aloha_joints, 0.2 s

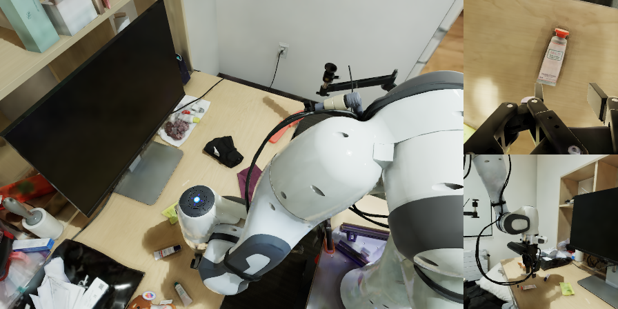R joints 18 12 -7 -147 5 162 -4, 453 79 72, 3 1 -100, -19 98 0, 51. Camera 279 276 921, 23 -52 -82, -91 -40 0
[0.314, 0.214, -0.127, -2.561, 0.087, 2.820, -0.064, 0.59]

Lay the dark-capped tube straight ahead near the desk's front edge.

[0.282, 0.303, -0.105, -2.383, 0.057, 2.701, -0.291, 0.64]
